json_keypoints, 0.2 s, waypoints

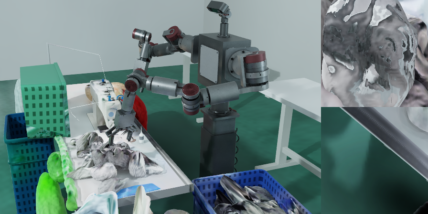R 307 -468 161, 27 0 -96, 63 -76 17, 82. L 567 141 104, 10 -36 -93, -98 -21 -3, 83. Camera 939 1739 883, -32 -88 -34, -94 34 0
{"right": {"points": [274.2, -468.3, 276.2, 274.6, -429.7, 151.8, 338.4, -506.6, 169.5]}, "left": {"points": [554.7, 184.3, 215.1, 516.9, 130.3, 102.4, 617.2, 151.7, 105.3]}}

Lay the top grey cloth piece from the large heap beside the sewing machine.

{"right": {"points": [273.7, -468.5, 275.7, 274.3, -429.7, 151.3, 338.0, -506.8, 169.0]}, "left": {"points": [552.6, 183.0, 193.6, 514.2, 131.4, 80.0, 615.0, 150.0, 83.8]}}
